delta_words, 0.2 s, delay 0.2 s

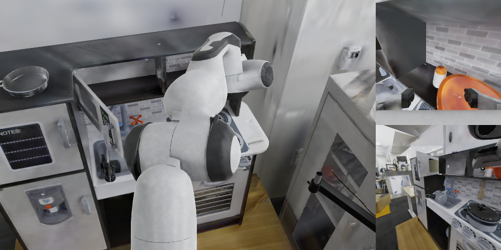R 67 730 1004, -57 50 65, 70 -12 71, 78. Camera 991, 1 69 72, 100 -2 0

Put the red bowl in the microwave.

R left 1 up 1 near 2 tipaway 0 close 12
